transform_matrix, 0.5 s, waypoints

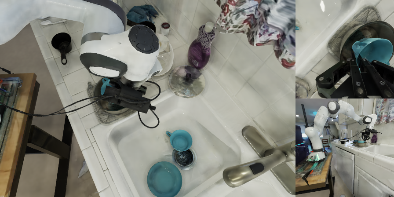R 652 14 267, -21 14 -97, -94 26 24, 4. Camera 713 -328 896, 3 45 -89, 100 -6 0
matrix: -0.284 -0.935 -0.210 0.652 -0.956 0.259 0.141 0.014 -0.077 0.241 -0.968 0.267; gripper: 0.004

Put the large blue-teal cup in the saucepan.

matrix: -0.285 -0.935 -0.213 0.654 -0.955 0.258 0.144 0.012 -0.079 0.245 -0.966 0.251; gripper: 0.002
